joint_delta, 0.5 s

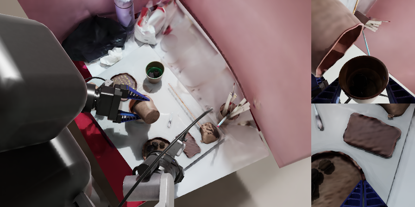R joints -7 -37 49 -103 -4 49 -52, 279 -145 33, 47 19 -86, 37 -93 0, 4. L joints -9 40 -69 -89 64 -33 -2, 292 27 151, 74 -62 -25, 56 36 75, 63. Camera 124 -250 1208, 19 24 -95, 81 -58 1

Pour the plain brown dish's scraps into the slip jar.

R498501501504498501499496 L437473402639456333101497
